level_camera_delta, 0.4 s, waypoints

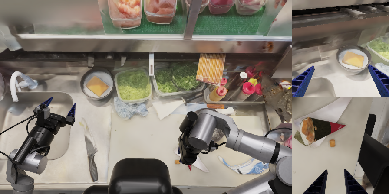R 151 1055 187, -8 99 -14, 8 -13 -99, 32. L -348 994 408, 26 22 94, 96 2 -27, 103. Camera 1211, 1 92 40, 100 -1 0

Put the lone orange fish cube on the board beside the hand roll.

done
